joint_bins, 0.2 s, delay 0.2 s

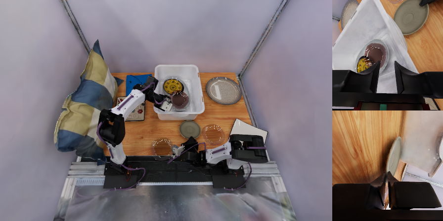R joints 83 89 17 16 54 -34, 178 -110 27, 85 23 -47, 48 2 88, 7. L joints -26 103 86 -48 46 94, 343 33 168, -5 -78 -62, -77 42 -47, 34. Camera -168 54 963, 51 -1 -86, 0 -100 1

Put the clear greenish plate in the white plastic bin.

137 113 136 93 133 141 0 132 99 102 136 124 124 100
